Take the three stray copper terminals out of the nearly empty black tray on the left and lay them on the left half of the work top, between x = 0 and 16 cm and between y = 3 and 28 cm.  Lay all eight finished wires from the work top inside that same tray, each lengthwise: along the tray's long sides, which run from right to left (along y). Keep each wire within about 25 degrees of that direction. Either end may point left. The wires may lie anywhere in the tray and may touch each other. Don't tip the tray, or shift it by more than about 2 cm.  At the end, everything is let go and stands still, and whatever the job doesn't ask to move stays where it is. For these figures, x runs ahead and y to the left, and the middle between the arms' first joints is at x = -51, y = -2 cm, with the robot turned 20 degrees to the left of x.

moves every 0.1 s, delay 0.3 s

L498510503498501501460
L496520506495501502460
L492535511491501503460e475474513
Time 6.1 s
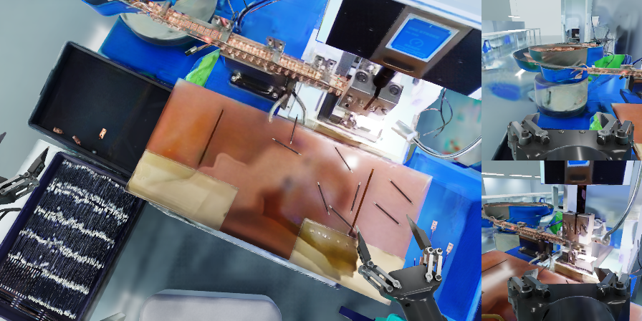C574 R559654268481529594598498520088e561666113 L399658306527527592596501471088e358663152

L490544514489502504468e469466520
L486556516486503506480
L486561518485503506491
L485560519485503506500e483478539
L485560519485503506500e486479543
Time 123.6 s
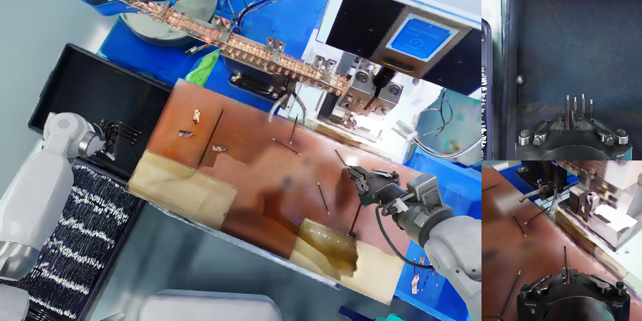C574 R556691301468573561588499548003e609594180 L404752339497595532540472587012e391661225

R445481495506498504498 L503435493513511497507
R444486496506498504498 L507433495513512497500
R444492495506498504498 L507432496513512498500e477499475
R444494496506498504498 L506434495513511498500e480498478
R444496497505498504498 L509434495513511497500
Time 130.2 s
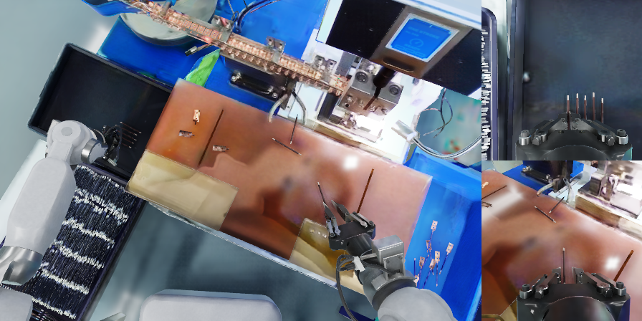C574 R546691281481572567596499528017e611602162 L405761337498594533539471587004e395663226

R500503498
R500502498
hold
hold
hold
R499503499 L499500500500500500514
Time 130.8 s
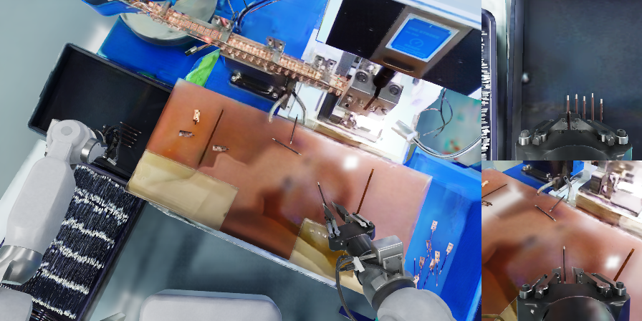C574 R546692280481572566596499528017e611602163 L404760338498594533539471587004e395663226

R498506498 L499501500500500500509
R498507498 L499501500500500500507
R499506499
R500505500500501500483
R501504501500501500483
R501503500499500500490
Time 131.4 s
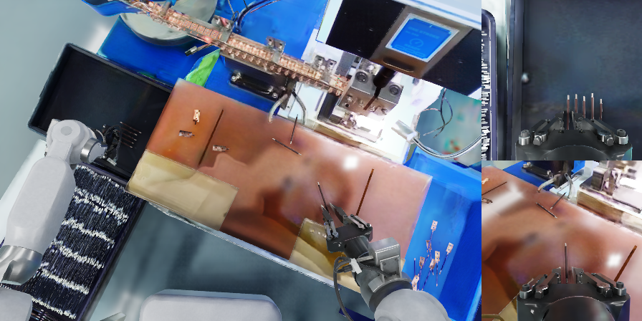C574 R545694280481572566596499528017e611602163 L404760338498594533539471587012e395663226

R501502499
R501502499
R501502499
R501502499
R501502499
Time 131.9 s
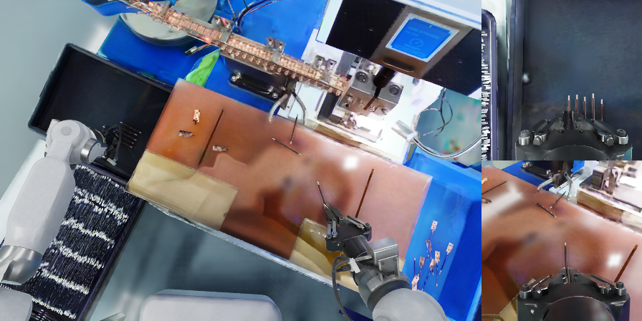C574 R545694280482572567596499528003e611602164 L404761338498594533539471587012e393663225

R501502499
R501502499
R499495498 L499489498
R498487497 L499479496
R487476499502499501498 L499462495501501499500
R478467504505497502498 L501452493502502499500
R465470507506496503498 L502440496508506498510
R459475511507496504498 L505435497512510497510
R452482511507494503498 L504433495513511497507
R453488511506495503498 L507432497513511497500e475500474
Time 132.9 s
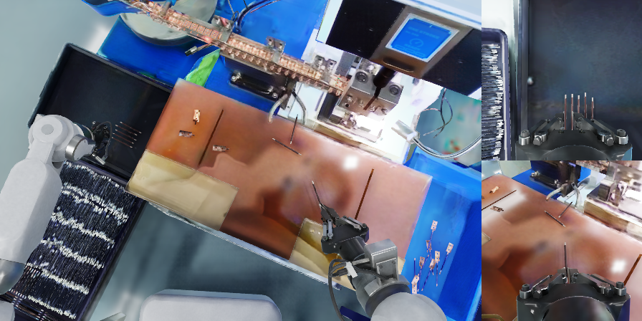C574 R538685280479570568596500529003e611601166 L404741335500593536542467584015e384663219

R452492511506495503498 L508432498513512498500e479498478
R453494512506495503498 L508433498513512497500
R453496512505495503498 L507433498513511497500
R454495514506495503498 L508433497513511498500
R454495515506495503498 L517435494513511498500
